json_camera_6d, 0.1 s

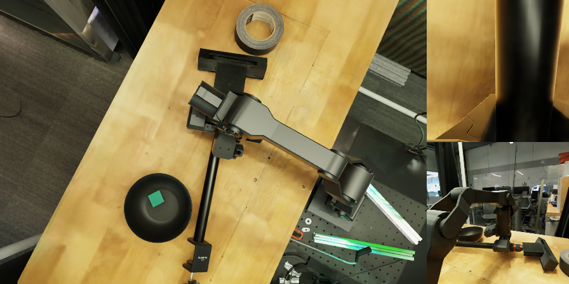R 20 -40 845, -17 6 98, -97 -20 -15, 22. Camera 873, 1 -8 -100
{"arm": {"position": [0.020, -0.040, 0.845], "rotation": [-0.190, 0.977, -0.094, -0.968, -0.203, -0.149], "gripper": 0.022}}

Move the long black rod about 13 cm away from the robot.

{"arm": {"position": [0.010, -0.045, 0.852], "rotation": [-0.189, 0.978, -0.086, -0.967, -0.201, -0.155], "gripper": 0.000}}
